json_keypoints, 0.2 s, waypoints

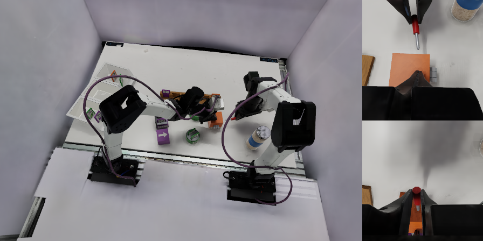R 291 -243 66, 1 -10 -100, -96 -29 2, 11. L 260 -127 89, 15 -89 -44, -99 -17 -1, 0. Camera -198 5 891, 47 3 -88, 11 -99 2
{"right": {"points": [289.3, -231.2, 185.6, 305.7, -238.4, 65.9, 275.8, -247.5, 66.4]}, "left": {"points": [241.4, -20.2, 140.8, 250.0, -128.3, 88.5, 269.7, -125.0, 88.7]}}

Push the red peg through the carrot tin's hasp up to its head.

{"right": {"points": [285.4, -235.7, 230.4, 282.5, -243.1, 110.2, 263.2, -248.0, 112.7]}, "left": {"points": [235.1, -11.2, 126.6, 239.9, -114.3, 64.7, 259.6, -111.0, 63.9]}}
